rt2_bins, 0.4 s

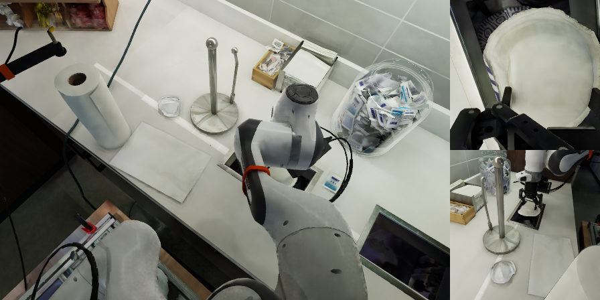R 507 -70 33, -6 0 -100, -98 20 6, 83. Camera 122 -180 853, 36 28 -89, 63 -78 1

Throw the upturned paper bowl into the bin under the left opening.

0 128 129 128 128 129 126 1
